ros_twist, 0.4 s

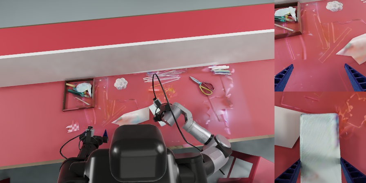R 339 -183 56, 29 18 -94, 50 -86 -1, 74. L 239 230 118, 80 -10 -60, -13 -99 -1, 103. Camera 45 -28 1230, 37 -1 -93, -4 -100 -1

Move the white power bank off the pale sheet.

right_twist: {linear: {x: -0.049, y: -0.096, z: -0.013}, angular: {x: 0.00, y: -0.01, z: 0.12}}
right_gripper: {position: 0.058}
left_twist: {linear: {x: 0.000, y: 0.000, z: 0.000}, angular: {x: 0.00, y: 0.00, z: 0.00}}
left_gripper: {position: 0.103}
